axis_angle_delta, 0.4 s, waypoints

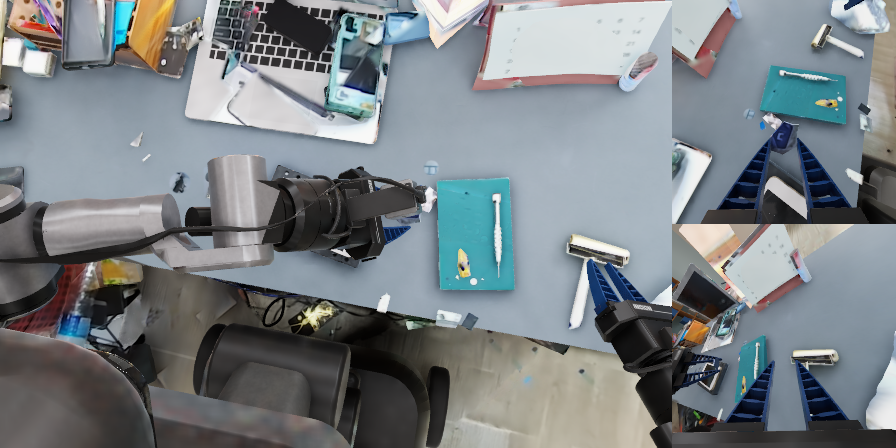R 253 -416 89, 73 38 -56, 4 -85 -53, 29. L 287 -139 57, 22 -61 -76, -93 -36 2, 34. Camera 183 -169 863, 9 15 -98, 17 -98 -13

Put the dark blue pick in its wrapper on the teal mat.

right position: 0.0 0.0 0.0; rotation: 0.96 0.22 0.15 0.1; gripper: 3.0
left position: 0.8 -5.4 -0.3; rotation: -0.53 -0.27 -0.81 8.0; gripper: 3.1
